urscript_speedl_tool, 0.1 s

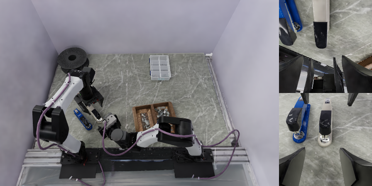R -175 883 334, -69 19 70, 71 1 70, 61. L -231 841 405, -1 100 -2, 76 2 65, 70. Camera 962, 2 86 52, 100 -2 0

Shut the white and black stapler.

speedl(in_tool([0.004, -0.009, -0.003, 0.00, 0.00, 0.00]), a=5) # right
rq_move(75) # right
speedl(in_tool([0.000, -0.001, 0.003, -0.03, 0.00, -0.04]), a=5) # left
rq_move(51) # left
